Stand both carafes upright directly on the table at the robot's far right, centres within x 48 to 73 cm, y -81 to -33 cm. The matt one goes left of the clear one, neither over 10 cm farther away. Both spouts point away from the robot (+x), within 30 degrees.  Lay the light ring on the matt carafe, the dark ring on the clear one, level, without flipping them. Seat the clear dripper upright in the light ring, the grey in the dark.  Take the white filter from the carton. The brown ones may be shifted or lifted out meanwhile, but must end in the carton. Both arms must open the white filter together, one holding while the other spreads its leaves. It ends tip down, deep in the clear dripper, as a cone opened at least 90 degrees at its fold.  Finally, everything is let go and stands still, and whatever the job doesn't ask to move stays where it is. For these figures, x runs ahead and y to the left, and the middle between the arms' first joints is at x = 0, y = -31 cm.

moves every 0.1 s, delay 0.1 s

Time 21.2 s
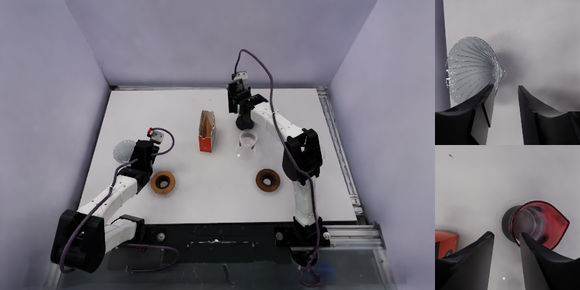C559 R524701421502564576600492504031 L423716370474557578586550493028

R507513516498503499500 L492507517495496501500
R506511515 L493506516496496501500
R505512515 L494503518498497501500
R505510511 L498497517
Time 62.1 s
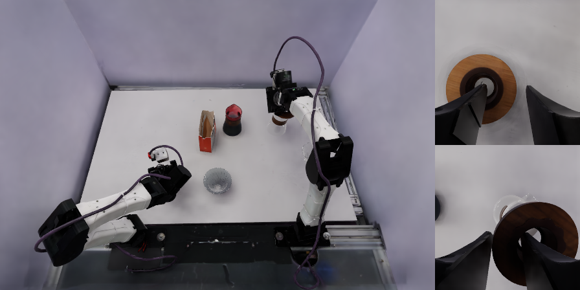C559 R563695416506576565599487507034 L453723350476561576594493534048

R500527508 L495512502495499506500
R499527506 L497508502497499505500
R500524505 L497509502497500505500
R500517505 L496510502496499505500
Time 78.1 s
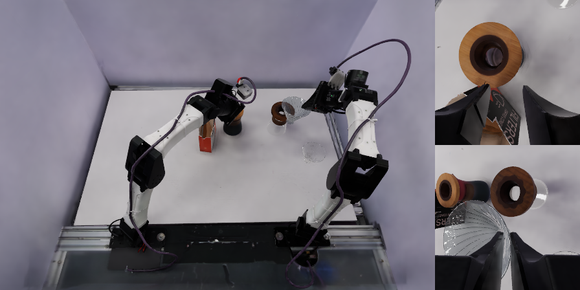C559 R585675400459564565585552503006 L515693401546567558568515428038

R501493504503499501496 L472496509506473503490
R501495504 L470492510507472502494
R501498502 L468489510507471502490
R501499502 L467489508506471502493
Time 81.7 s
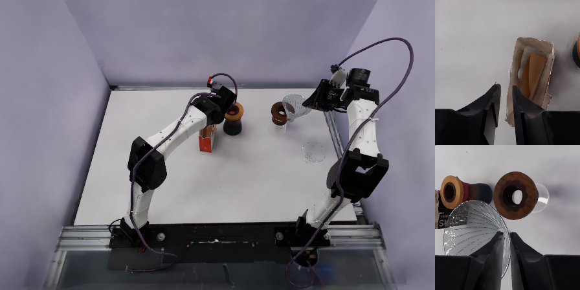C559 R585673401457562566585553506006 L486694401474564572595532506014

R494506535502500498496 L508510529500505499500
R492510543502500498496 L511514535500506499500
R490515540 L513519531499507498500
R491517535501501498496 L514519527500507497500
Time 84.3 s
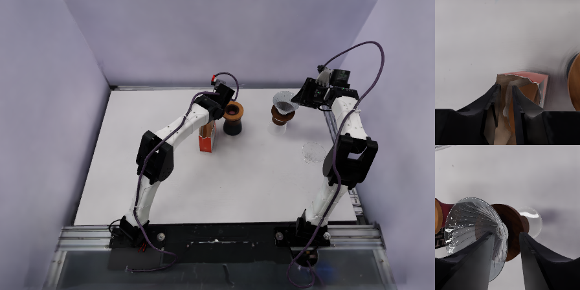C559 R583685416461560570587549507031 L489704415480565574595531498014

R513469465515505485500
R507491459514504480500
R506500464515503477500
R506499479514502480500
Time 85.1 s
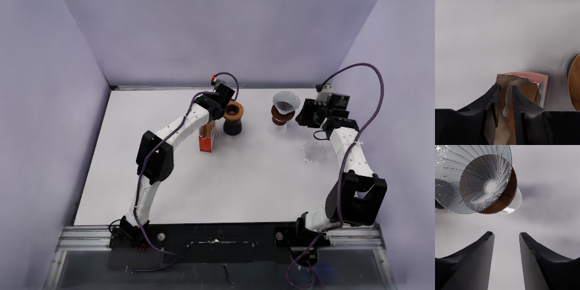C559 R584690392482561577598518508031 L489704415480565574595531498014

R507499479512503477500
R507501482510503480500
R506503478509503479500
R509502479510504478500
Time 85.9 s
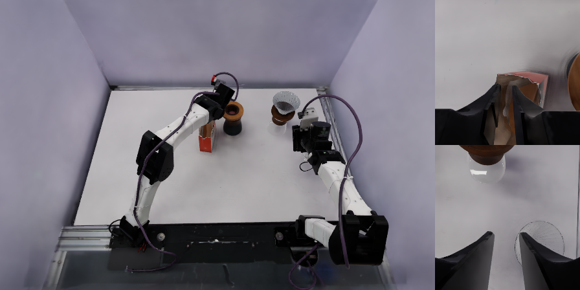C559 R582700375503558582598480510031 L489704415480565574595531498014

R509505483506504482500
R511504488506505484500
R511507489505505485500
R510505491504505487500
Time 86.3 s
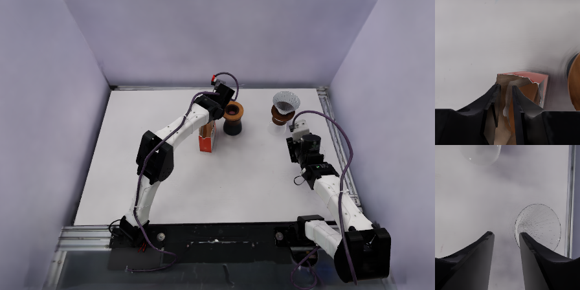C559 R582706368512557581593465511031 L489704415480565574595532498014

R511501499505505491500
R511499504506505495500
R511499507506504497500
R509500508506503498500
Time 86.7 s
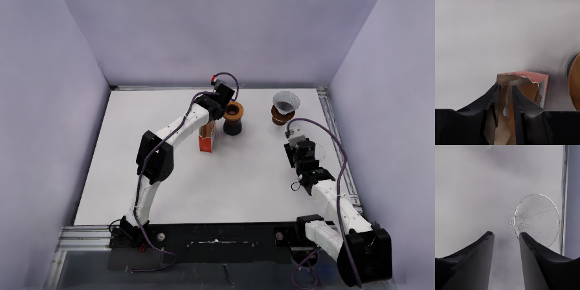C559 R584708366517555581590458509031 L489704415480565574595532498014

R508501509505503498500
R509501509505503499500
R508500508505503499500
R508497507505503499500
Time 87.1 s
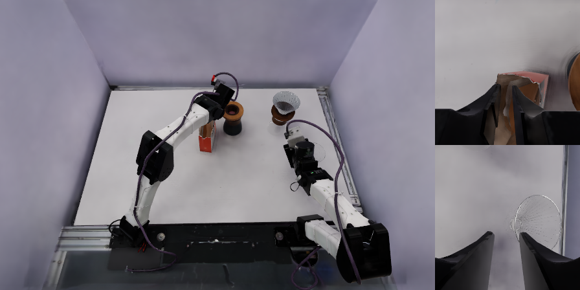C559 R585711368518555581590457509031 L489704415480565574595532498014

R506495506505502500500
R505494505505502500500
R505495504504503500500
R504495504504502500500
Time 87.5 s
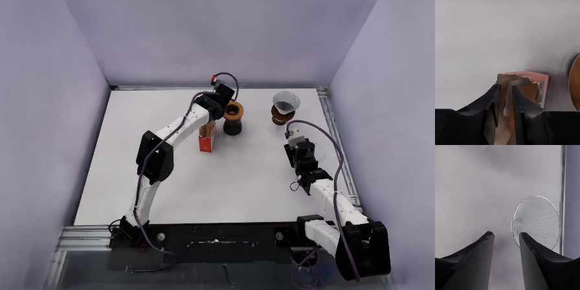C559 R585711368519554582590456508031 L489704415480565574595532498014

R504495503504502500500
R504496503503502500500
R503497502
R502497501
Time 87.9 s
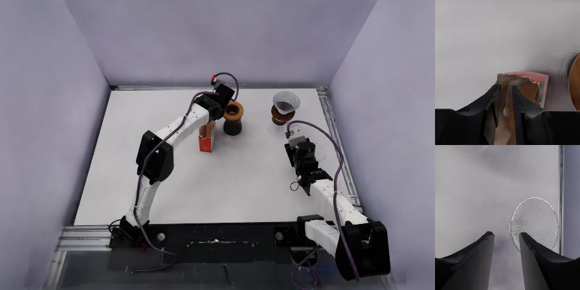C559 R586710369520552583590456506031 L489704415480565574595532498014

R501498501
hold
hold
hold
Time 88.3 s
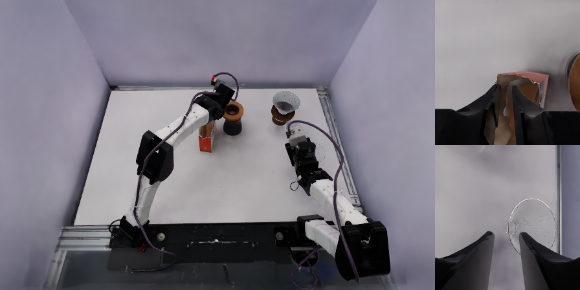C559 R586710369520551583590456505031 L489704415480565574595532498014

R503502501499501500500 L500502502
R506505502497501500500 L499504504
R507508504496502500500 L500507504
R505508506495501500500 L500510505
R502505509496500500500 L500510505
R501501511497500500500 L500510505
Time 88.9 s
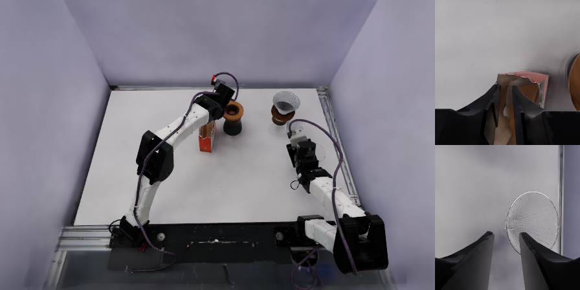C559 R589715369524557579589456505031 L489703415480564574595532498014

R501499513498500500500 L500511504
R501499514498500500500 L500511503
R502499514498500500500 L499511503
R502500514498500500500 L499511503
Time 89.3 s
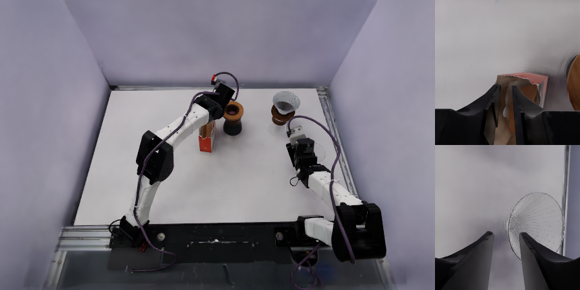C559 R590718371525561575589456506031 L489703415480564574595531498014

R502499514499500500500 L499511502
R501499513499500500500 L499509502
R501497512 L499508502
R501497512500500501500 L500506501
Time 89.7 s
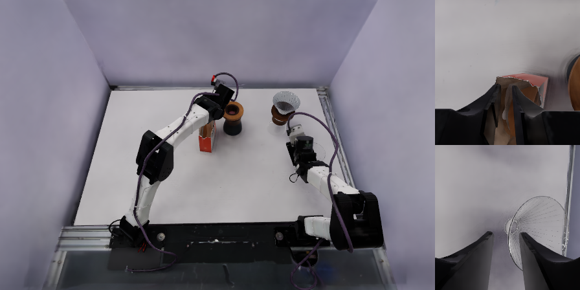C559 R591720372526564572589455507031 L489704416480564574595531499014

R502497512500500501500 L500507500
R501498513499500501500 L501507499
R499496511 L501507499
R498494509 L501506499
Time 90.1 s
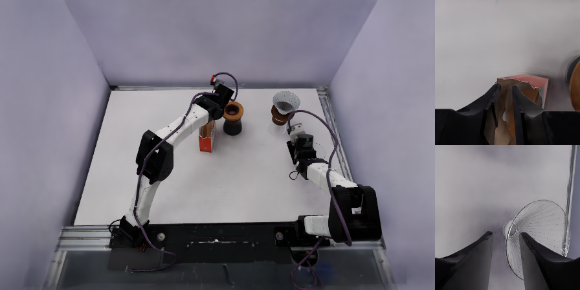C559 R592721374527565570589456506031 L488705416480564575595531499014

R497493507 L501505499
R497494506 L501504499
R497494506501498501470 L501502499
R497494507501498501470
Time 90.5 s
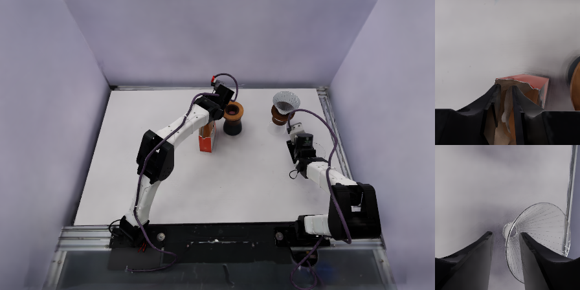C559 R592721374527565571589456506019 L488706416480564574595532499014

R497495506501498501482
R498497504501499500495
R499498502500499500495
R500498501500499499495
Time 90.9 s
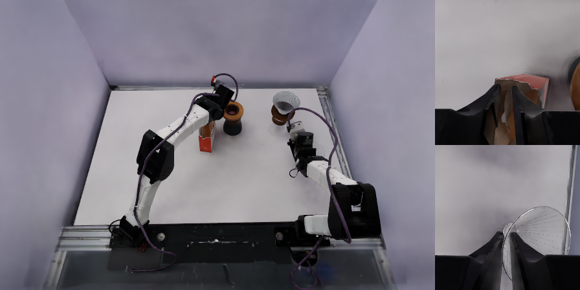C559 R592720376526565571590456507007 L488706416480564574595532499014

hold
hold
hold
hold
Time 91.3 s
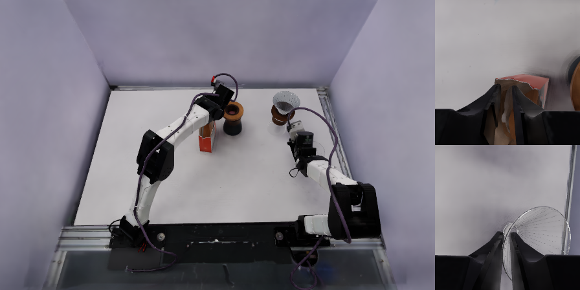C559 R592720376526565572589456508007 L488706416480564574595532499014

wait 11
L501499500
L502499500
L503499500500500499495
L503499501501500499495
L503499502
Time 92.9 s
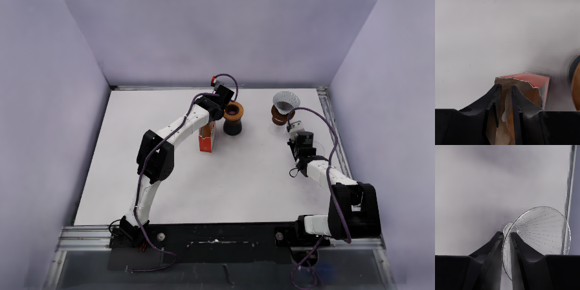C559 R592720376526565572589456508007 L488706415479565573595532498008

L503498502
L502498503
L502498503
L502498503
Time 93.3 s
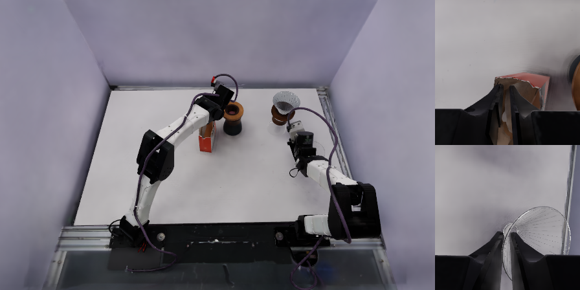C559 R592720376526565572589456508007 L488706415479565573595532498007

L502498503
L502498502
L502498502
L502498502
L502498502
L502498502
L501498501
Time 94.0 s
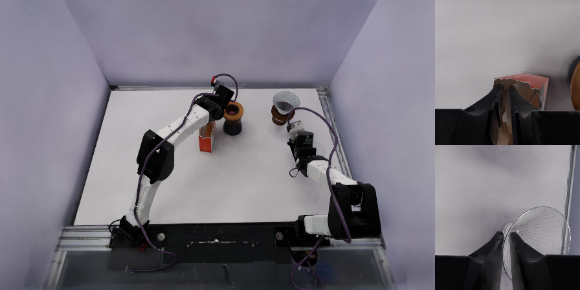C559 R592720376526565572589456508007 L489706416480564574595532498007

L501498501
L501498500
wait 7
L501498500
L501497500
L502498500
L501501498
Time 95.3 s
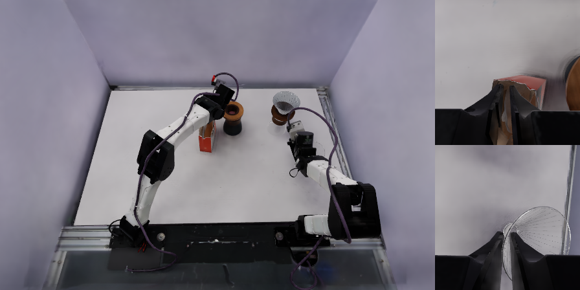C559 R592720376526565572589456508007 L490704417481563575595530499007

L500504497
L498505497498499502500
L497505497498499502500
L496505498498499502500
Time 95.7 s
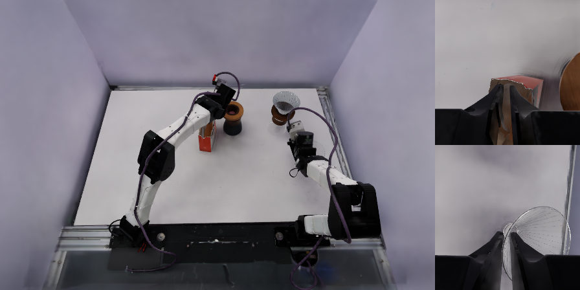C559 R592720376526565572589456508007 L491704417481563575596529499007

L496504497498499502500
L496504497498499502500
L496503498
L497501499
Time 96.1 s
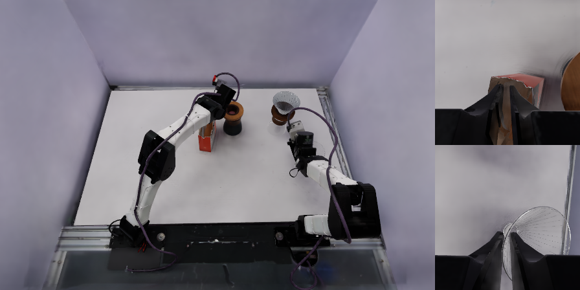C559 R592720376526565572589456508007 L490706416480564574595530499007

L498499500
hold
hold
hold
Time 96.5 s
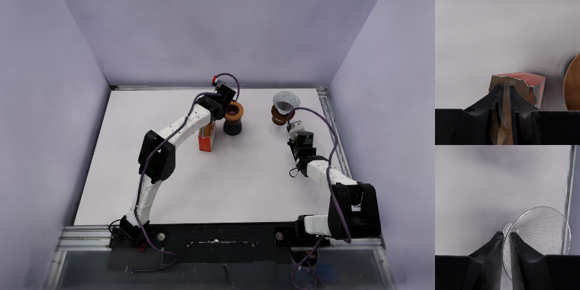C559 R592720376526565572589456508007 L490706416480565574595531499007

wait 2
L500500502500500500508
L501500502500500500508
L500501503500500500506
L500503502
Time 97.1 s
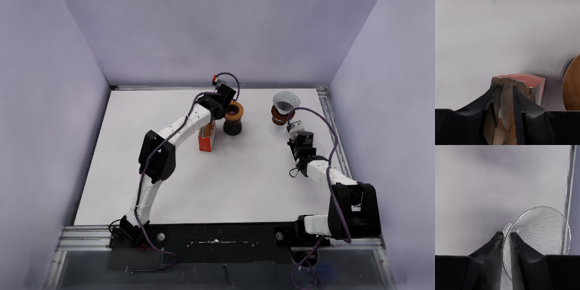C559 R592720376526565572589456508007 L490705416480564574595531499015

L499504501
L499504500
L499503500
L499502500
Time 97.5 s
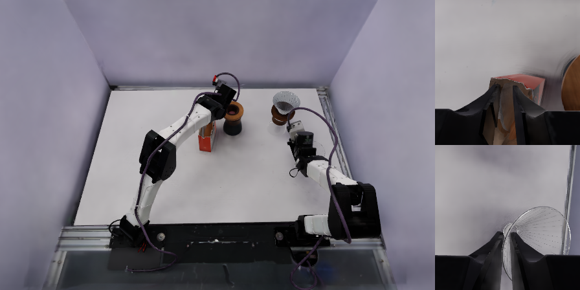C559 R592720376526565572589456508007 L490706416480564574595531499015

L499502500
L499502500
L499502500
L499502500
L500502500
L500502500
L500502500
L500502500
L500502500
L500502500
L500502500
L500502500
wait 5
L499501501
L498501502
L498503502
L500504501
L500505501
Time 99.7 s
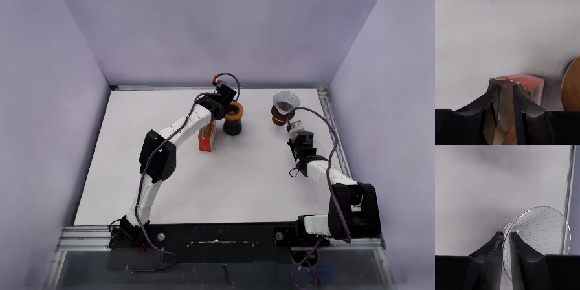C559 R592720376526565572589456508007 L491706417480564574595531499015

L499506500
L499505500
L499505499
L500504499498501500495
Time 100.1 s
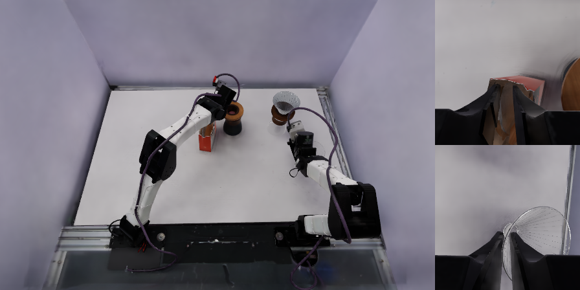C559 R592720376526565572589456508007 L490707417479564574595531500015

L501502500499501500495
L501502500499501500492
L501502500499501500494
L501501500499501500495
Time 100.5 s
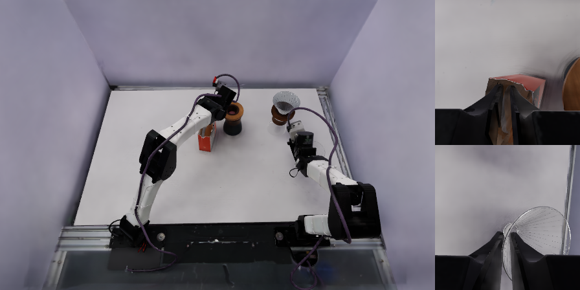C559 R592720376526565572589456508007 L490707417479564574595531500003

hold
hold
hold
L501500500499501500504
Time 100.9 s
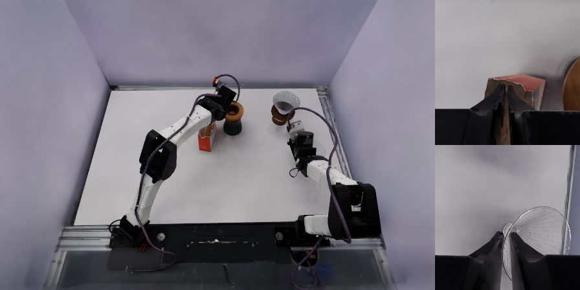C559 R592720376526565572589456508007 L490708417479564574595531499002

hold
hold
hold
hold
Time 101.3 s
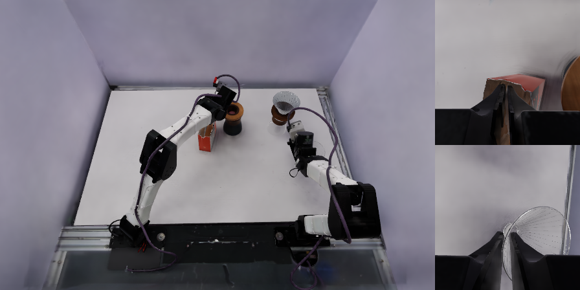C559 R592720376526565572589456508007 L491708417480564574595531498002

hold
hold
L498499499
hold
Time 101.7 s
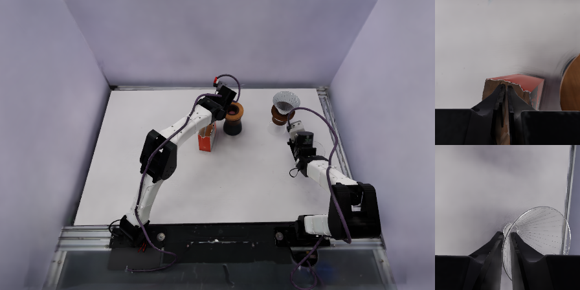C559 R592720376526565572589456508007 L491708417480564574595531498002

hold
hold
hold
hold
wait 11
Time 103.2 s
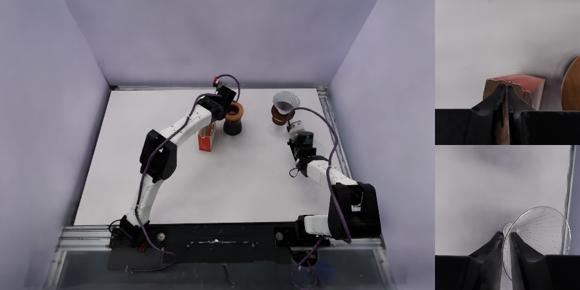C559 R592720376526565572589456508007 L491708417480565574595531498002

hold
hold
hold
hold
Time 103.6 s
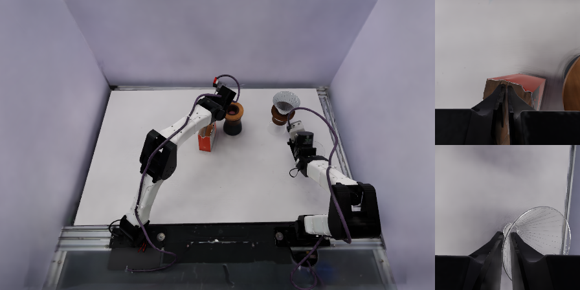C559 R592720376526565572589456508007 L490708417480565574595532498001

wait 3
L501498500
hold
hold
L502490500
L502482499501500499500
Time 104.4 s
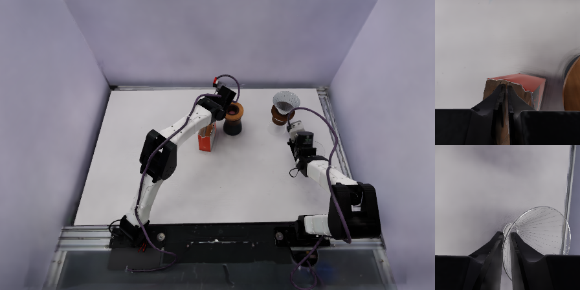C559 R592720376526565572589456508007 L490708417480565574595532498001

L503465495505500499500
L505450493509500497500
L505437493512500496500
L504428493514499496500
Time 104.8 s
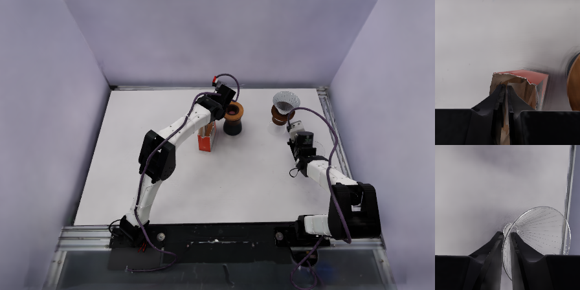C559 R592720376526565572589456508007 L489702414480564574595532498001

L504430493514499497500
L503434494513499498500
L502438493512499498500
L501438493512499498500
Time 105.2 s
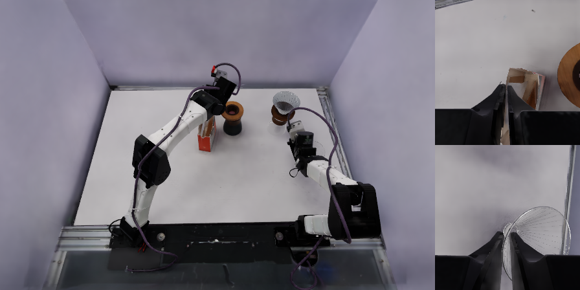C559 R592720376526565572589456508007 L490685412481557580596529502001

L501436492512499498500
L500435492512499498500
L500440492511499499500
L499448492510499499500
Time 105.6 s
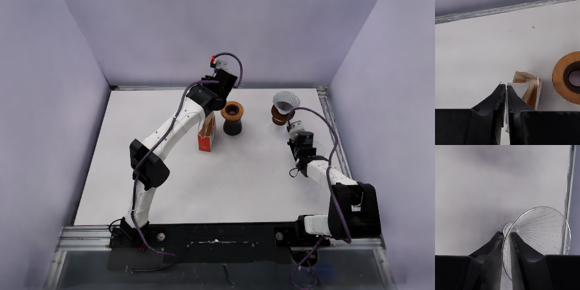C559 R592720376526565572589456508007 L491669410483549585596526505001

L499465494507499500500
L499480496504500501500
L500487498503500501500
L501488499503500500500
